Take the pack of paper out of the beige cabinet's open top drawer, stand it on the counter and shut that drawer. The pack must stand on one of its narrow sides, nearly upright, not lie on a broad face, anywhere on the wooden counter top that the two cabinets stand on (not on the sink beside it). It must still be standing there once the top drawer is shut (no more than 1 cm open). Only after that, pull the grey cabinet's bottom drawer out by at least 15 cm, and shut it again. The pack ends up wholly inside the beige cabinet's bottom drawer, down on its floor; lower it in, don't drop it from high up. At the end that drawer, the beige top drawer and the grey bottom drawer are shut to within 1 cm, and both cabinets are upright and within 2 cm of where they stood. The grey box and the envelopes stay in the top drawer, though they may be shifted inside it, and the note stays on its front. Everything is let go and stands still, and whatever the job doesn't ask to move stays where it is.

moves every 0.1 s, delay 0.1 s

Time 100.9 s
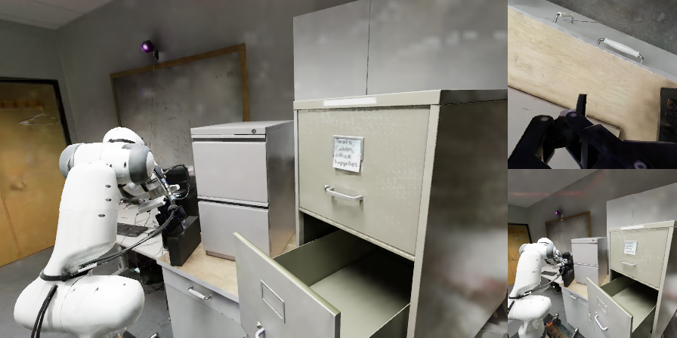C513 R404634517532594491409534525081e404531412

R474505544503497516500
R475505541503497514500
R477505537503498513500
R478505534503498513500
R479504530502498512500
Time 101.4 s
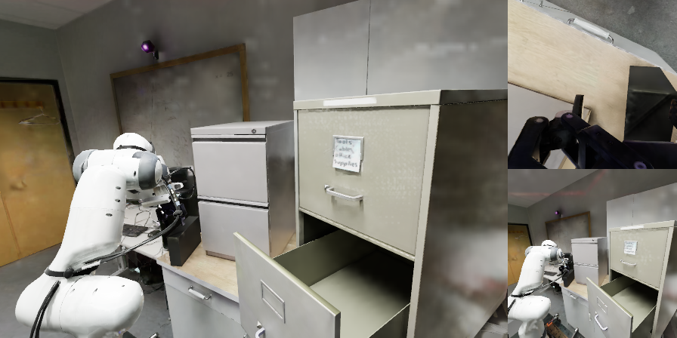C513 R398635529519598495405520522084e405537419

R482503526502499511500
R484502523502499509500
R485502520502499508500
R485502519501499508500
R485501518501499508500
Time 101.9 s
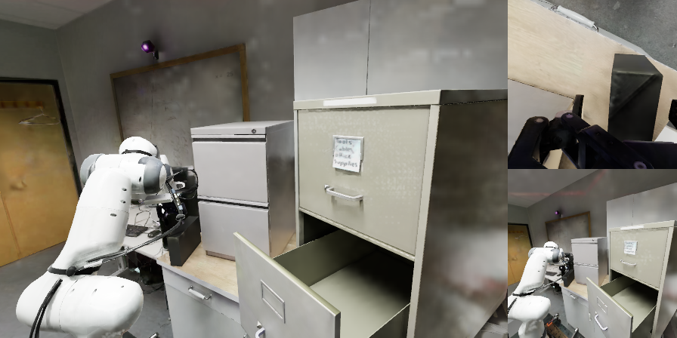C513 R395636535513599497403513520084e406541422

R485501517501500508500
R487501514501500508500
R489501511501500507500
R490501508500500506500
R491500507500500505500
